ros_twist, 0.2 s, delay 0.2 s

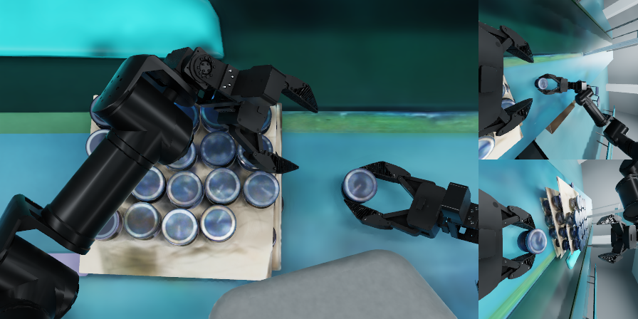R 329 -156 53, 38 83 -42, 91 -42 -2, 58. L 379 -61 200, -27 -75 -60, -94 34 0, 92. Camera 149 56 1178, 20 0 -98, -1 -100 0

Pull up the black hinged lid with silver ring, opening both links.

right_twist: {linear: {x: 0.015, y: -0.001, z: 0.023}, angular: {x: 0.02, y: 0.00, z: 0.06}}
right_gripper: {position: 0.017}
left_twist: {linear: {x: 0.000, y: -0.037, z: -0.011}, angular: {x: 0.00, y: 0.00, z: 0.00}}
left_gripper: {position: 0.092}
